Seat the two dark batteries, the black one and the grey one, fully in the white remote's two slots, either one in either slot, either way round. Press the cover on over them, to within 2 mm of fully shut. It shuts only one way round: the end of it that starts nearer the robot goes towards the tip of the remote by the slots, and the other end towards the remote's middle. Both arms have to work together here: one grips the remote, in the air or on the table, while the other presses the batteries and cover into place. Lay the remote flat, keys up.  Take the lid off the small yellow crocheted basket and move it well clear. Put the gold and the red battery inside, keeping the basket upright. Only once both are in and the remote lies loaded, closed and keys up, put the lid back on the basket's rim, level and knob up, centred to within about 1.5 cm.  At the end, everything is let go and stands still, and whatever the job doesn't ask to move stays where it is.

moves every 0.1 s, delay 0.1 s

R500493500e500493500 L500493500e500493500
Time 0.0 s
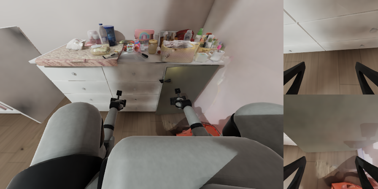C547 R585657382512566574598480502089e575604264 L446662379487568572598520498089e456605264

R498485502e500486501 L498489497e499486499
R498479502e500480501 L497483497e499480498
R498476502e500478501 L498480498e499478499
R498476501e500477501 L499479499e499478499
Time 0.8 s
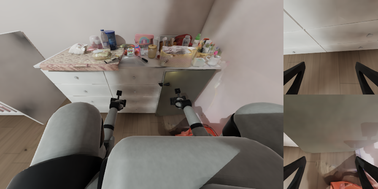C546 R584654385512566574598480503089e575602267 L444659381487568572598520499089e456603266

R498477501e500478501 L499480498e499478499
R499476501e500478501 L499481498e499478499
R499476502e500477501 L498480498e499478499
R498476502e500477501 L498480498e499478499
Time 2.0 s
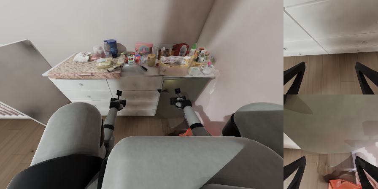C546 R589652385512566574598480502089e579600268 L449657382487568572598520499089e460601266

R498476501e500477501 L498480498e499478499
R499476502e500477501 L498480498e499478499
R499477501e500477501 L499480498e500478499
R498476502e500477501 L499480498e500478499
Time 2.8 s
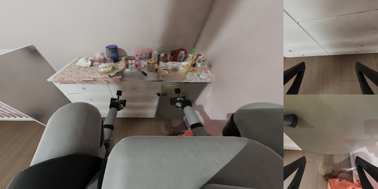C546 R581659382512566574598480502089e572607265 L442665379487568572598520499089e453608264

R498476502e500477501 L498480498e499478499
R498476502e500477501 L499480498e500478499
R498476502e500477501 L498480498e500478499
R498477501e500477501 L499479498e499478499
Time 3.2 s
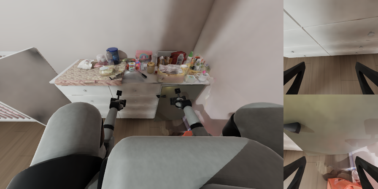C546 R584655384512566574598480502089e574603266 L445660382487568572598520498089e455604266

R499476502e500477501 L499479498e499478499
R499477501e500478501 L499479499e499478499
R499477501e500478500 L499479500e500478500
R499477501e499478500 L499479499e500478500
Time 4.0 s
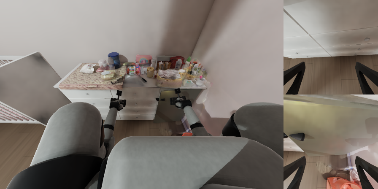C546 R585656383512566574598480502089e575604266 L446662381487568572598520498089e456605265

R499477501e500478501 L499479499e500478499
R499477501e500478501 L499479499e500478500
R499480501e500480501 L499482499e499481499
R498487501e500487501 L499489499e499488499
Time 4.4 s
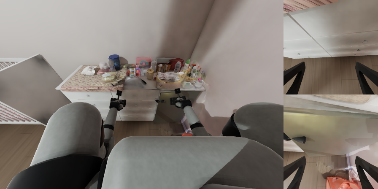C546 R585652382512566574598480503089e576600264 L446657378487568572598520499089e457601263

R500493501e499493501 L499496499e500493500
Re499495501 L498501497e501495500
R500498501e499495501 L499502497e501495500
R499498501e499495501 L499501498e501495500
R499498500 L499500498
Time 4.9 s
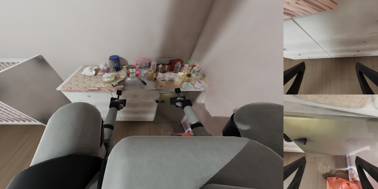C546 R585654386512566574598480501089e575603269 L446659384488568572598520498089e456604269

R500497501
hold
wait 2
R493494500501497500500 L497495495497503500460
R486488499501495500500 L494490491494507501460
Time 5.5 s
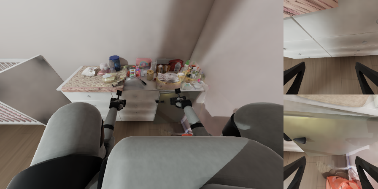C546 R585655386512566574598480502089e576603268 L446660384488569572598520497083e454603268

R469474499502488499500 L486478479488515502460
R459469495502484499500 L480470470482521503474
R453464493502482499500 L474463465479525504490
R454464493502482498500 L470461464478525505500
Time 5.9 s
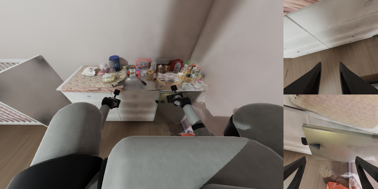C546 R571643387499563578596479518089e579602266 L442653374502581558594518471030e439596265

R452462493502481498500 L472457465480526505500
R452461494502481498500 L472458464481527505500
R453456497503481498500 L474463460483528505500
R452456498503481498500 L476464460486528504500
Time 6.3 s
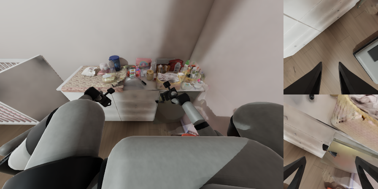C546 R551629384480560577588477541089e585599267 L432638359514594530576509435029e416571264

R453458496502480498500 L482467457489530502500
R454458496503480497500 L482478459492526502500
R475474498502488497500 L490490464492519501500
R475479497500486495500 L490488459494522500500
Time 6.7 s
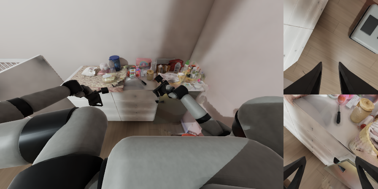C546 R531613383461558571574473562089e589591274 L426626346521597513547501412029e407539261

R469479494497481491500 L487477456497528498500
R461475491496475487500 L481466458502531499500
R466473494496474484500 L483465462505533498500
R476481490494474482500 L488472457503532496500
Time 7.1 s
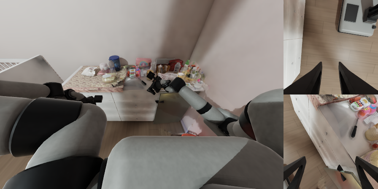C546 R516606379449566555548470582089e592580285 L424620327530596499508496400029e413512263

R482482488493475481500 L489476458502530496500
R498486481492479481500 L492482471502521497500
R510490474491483480500 L494486483502513499500
R529496465490487478500 L497493493501506500500
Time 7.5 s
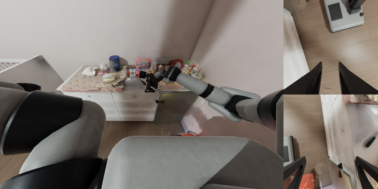C546 R509602371454584528510474596089e593559296 L421613312533594489472499404029e417503261

R541500459489490477500 L497497498
R548501458488492477500 L498498501
R547501460489493478500 L499498500
R535498472493495484500 L499498500
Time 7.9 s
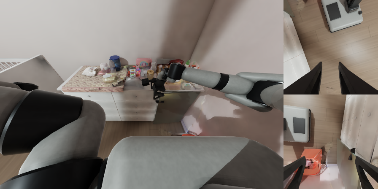C546 R523604353479598505488492599089e598542295 L421612310533594489469499405029e417502260

R523496483496497490500 L500498500
R512497493498499495500 L499498500
R505497497 L499498501
R502498499
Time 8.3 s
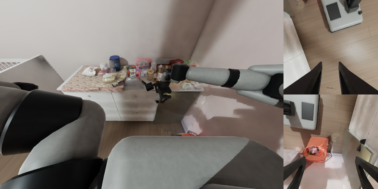C546 R531604346491600499483500599089e600534293 L421612310533594488468499405029e417502260

R502498500
R502499500
R502499500
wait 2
B505500499
B510501499
B515501499
B518502499
B519502499
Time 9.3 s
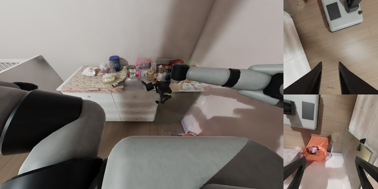C546 R531604346491600499483500599089e600534293 L421612311533594489468500405029e417502260

B519503499
B519503499
B519503499
B519503498
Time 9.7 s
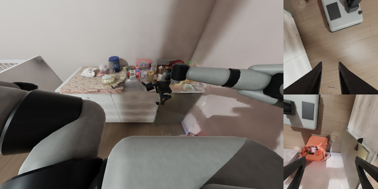C546 R532609343491600499482500598089e602539291 L422616306533594489470500405029e420506256

B519503499
B519503499
B519503499
B519503498
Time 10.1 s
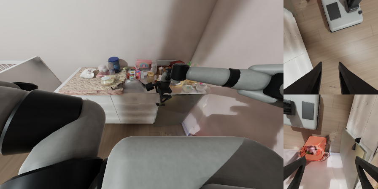C546 R532605344491600499483500599089e601535291 L422613308533594489469500405029e419503258

B519503498
B519503499
B519503499
B519503499
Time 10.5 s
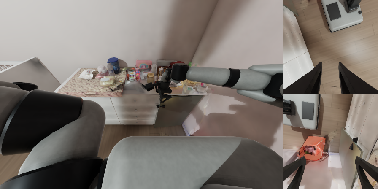C546 R535603346491600499484500599089e604533292 L425610310533594489468500405029e421501260

B519503499
B519503499
B519503499
B519503498
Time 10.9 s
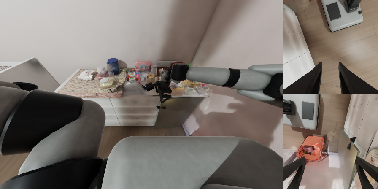C546 R528604343491600498482500598089e598535291 L418612305533594489470500405029e416502255

B519503498
B519503499
B519503499
B519503499
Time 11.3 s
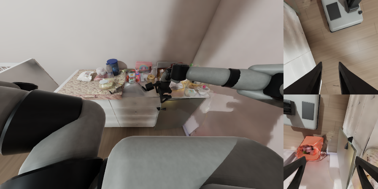C546 R531604344491600499482500598089e600534291 L421612307533594489470500405029e418502256

B519503499
B519503498
B519503498
B519503499
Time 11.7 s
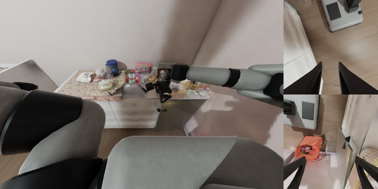C546 R530605343491600499483500599089e599535290 L420612306533594489469500405029e417502256

B519503499
B519502499
B519502499
B519503498
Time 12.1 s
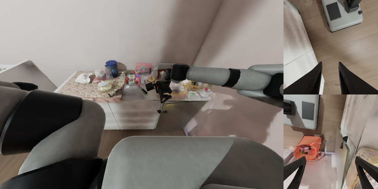C545 R532605351491600499484500599089e600535298 L421613316533594489468500405029e418503265

B519503498
B519503499
B519503499
B519503499
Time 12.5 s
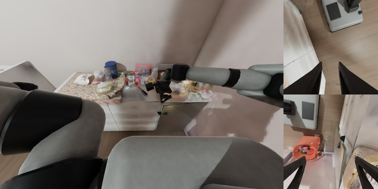C546 R533605345491600499483500598089e602535292 L422613309533594489469500405029e420503258

B519503499
B519503499
B519503498
B519503498
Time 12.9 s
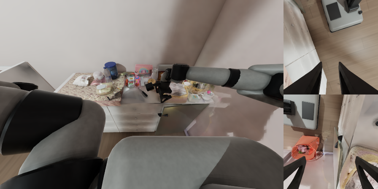C546 R532604348491600499483500599089e601534294 L422612312533594489469500405029e419502261

B519503499
B519503499
B519503499
B519503499
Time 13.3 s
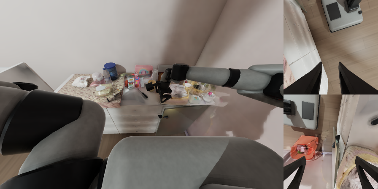C546 R529607346491600499483500598089e598537293 L419614309533594489469500405029e416504259

B519503499
B519503499
B519503498
B519503498
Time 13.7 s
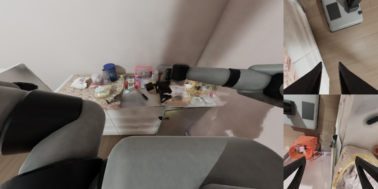C546 R529606344491600499483500599089e598536291 L419614308533594489469500405029e416504258

B519503499
B519503499
B519503499
B519503499
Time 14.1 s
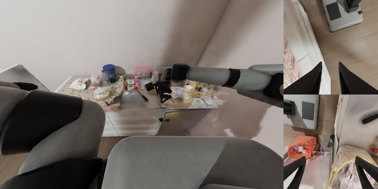C546 R534602343491600499482500598089e604532290 L424610306533594489470500405029e422500256

B519503498
B519503498
B519503499
B519503499
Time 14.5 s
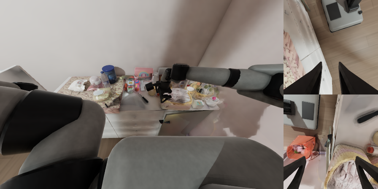C546 R530604344491600499483500599089e600534291 L420612308533594489469500405029e417502257

B519503499
B519503499
B519503499
B519503498
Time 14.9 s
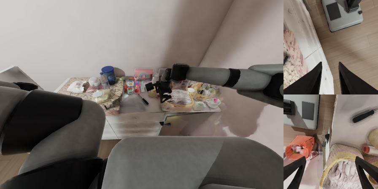C546 R528606346491600499484500599089e596536292 L417614310533594488468500405029e413504260

B519503498
B519503499
B518503499
B519503499
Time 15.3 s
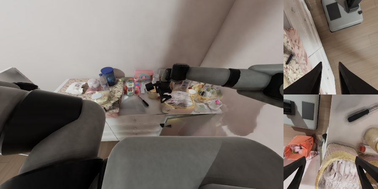C546 R531605343491600499483500599089e600535290 L420612307533594489469500405029e417502257

B519502499
B519502499
B519503498
B519503498
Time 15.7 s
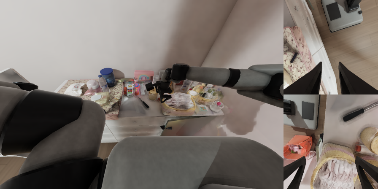C545 R530604346491600499484500599089e598534292 L419612311533594488468500405029e415502260

B519503499
B519503499
B519503499
B519503499
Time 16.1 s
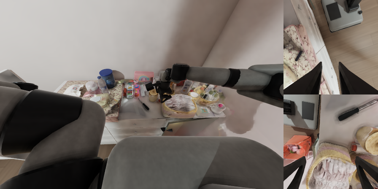C546 R531605346491600499484500599089e600535292 L420612310533594489468500405029e417502260

B519503498
B519503498
B519503499
B519503499
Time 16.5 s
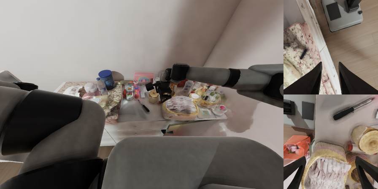C546 R528608346491600499483500599089e597539293 L417616310533594489469500405029e414506260

B519503499
B519503499
B519503498
B519503498
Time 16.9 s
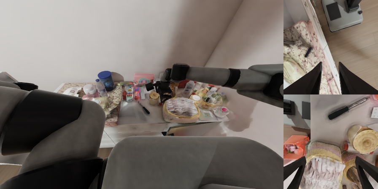C546 R532605344491600499483500598089e601535291 L421612307533594489469500405029e418502257

B519503499
B519503499
B519503499
B519503499
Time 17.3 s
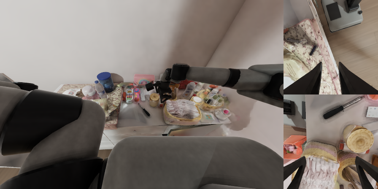C545 R530605345491600499484500599089e599535291 L420612310533594489468500405029e417503259

B519503499
B519503499
B519503498
B519503498
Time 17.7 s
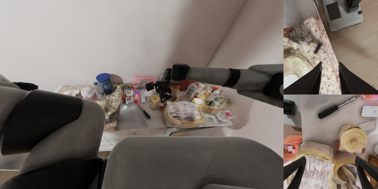C546 R531604346491600498482500598089e600534294 L421611309533594489470500405029e418502258

B519503499
B519503499
B519503499
B519503498
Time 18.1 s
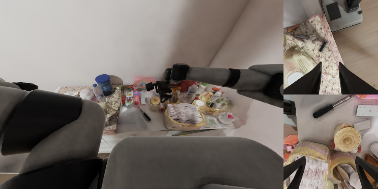C546 R532606347491600498482500598089e601536294 L422613309533594489470500405029e419504259

B519503499
B519503499
B519503499
B514502499
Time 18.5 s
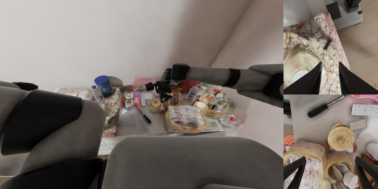C545 R530602346491600499483500599089e599532292 L420609309533594489469500405029e417499259

B509502499
hold
hold
hold
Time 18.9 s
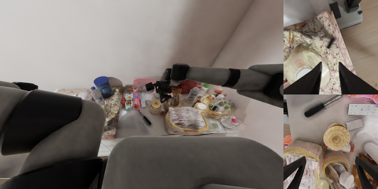C546 R531607344491600499484500599089e599537291 L420614309533594488468500405029e417505259

hold
R498505502
R497510504
R494523508
R490535509
R490538505
R491534501
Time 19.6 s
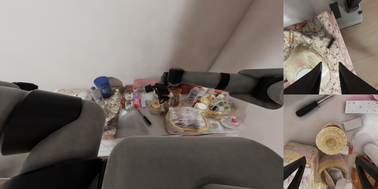C546 R531616348492600499485500599089e597542293 L420614309533594488468500405029e417505259

R493527500
R495524499
R496520498
R496518498
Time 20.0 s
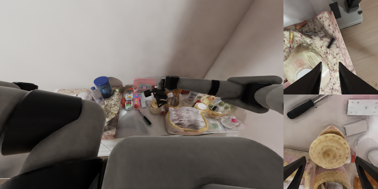C546 R530626349492600499485500599089e595548294 L420614309533594488468500405029e417505259

R496511498
R496505499
R496501500
R496501500
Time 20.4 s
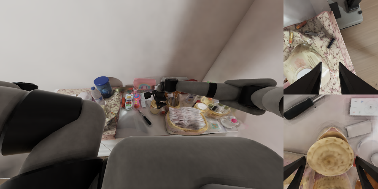C546 R530629348492600498485500599089e594550294 L420614309533594488468500405029e417505259

R497500500500500502473
R497500500500500502473
R498501499500500501485
R498500499500500500488
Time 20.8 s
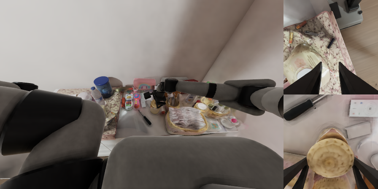C546 R529630348491600499485500599075e594551294 L420614309533594488468500405029e417505259

R499500499500500500488
R499499500500500501488
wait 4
R500487499
R499474499
R481474487
R466477480
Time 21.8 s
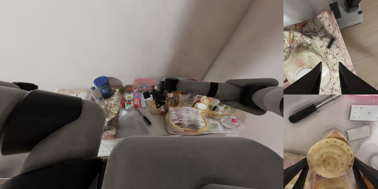C546 R527626347490600499485500599075e594550294 L420614309533594488468500405029e417505259

R449490468
R442497465
R445507469
R446515469
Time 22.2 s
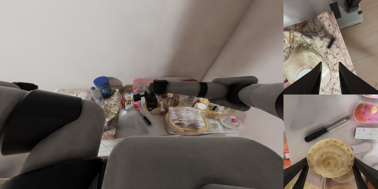C546 R510623336491600499485500599075e585553299 L420614309533594488468500405029e417505259

R448524468
R450525471
R462527479
R474530485
